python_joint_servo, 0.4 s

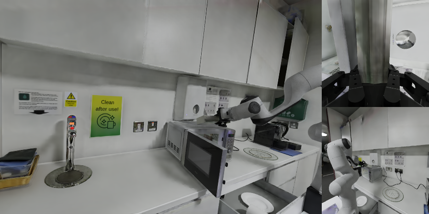R joints -65 -20 108 -121 -72 139 -17, 537 379 326, 89 -24 -38, 37 -9 92, 41. Camera -194 1327 489, 84 -53 -10, -52 -85 10
arm.servo_j([-1.126, -0.354, 1.882, -2.118, -1.251, 2.425, -0.294])
arm.gripper.move(0.041)

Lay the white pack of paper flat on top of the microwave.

arm.servo_j([-1.306, -0.516, 1.926, -2.038, -1.314, 2.596, -0.212])
arm.gripper.move(0.002)
